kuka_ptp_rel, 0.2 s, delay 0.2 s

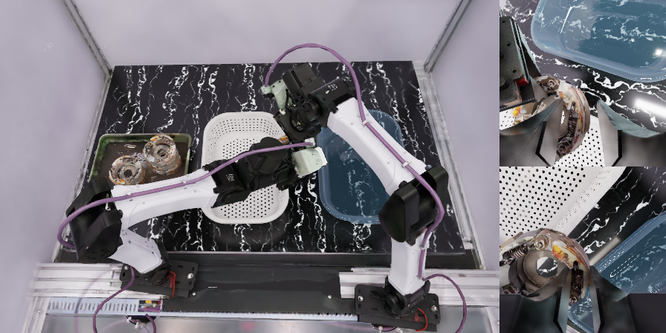R joints 39 113 113 -65 -5 -10, 336 -21 199, 28 32 -90, 77 -64 1, 21. L joints -56 82 56 -2 -6 20, 267 -31 202, 58 -67 -46, -81 -46 -35, 40. Camera -161 -2 973, 47 10 -88, 13 -99 -4

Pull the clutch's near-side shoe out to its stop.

R: PTP_REL {A1 -0.06, A2 -0.08, A3 -0.18, A4 0.05, A5 0.18, A6 0.22}
R: GRIP(0.0)
L: PTP_REL {A1 -0.03, A2 -0.12, A3 0.04, A4 -0.43, A5 -0.72, A6 0.21}
L: GRIP(0.0)
